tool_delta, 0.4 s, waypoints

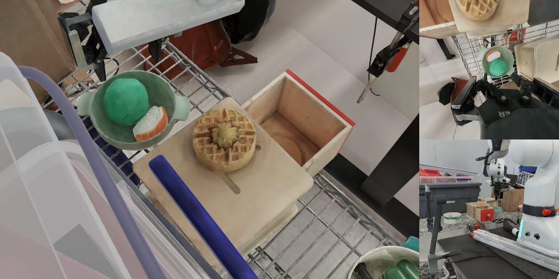R -107 450 334, -14 99 -5, -85 -15 -51, 71. Camera 569, -1 89 45, 100 1 0

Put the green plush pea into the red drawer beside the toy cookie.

R504502584501500489501
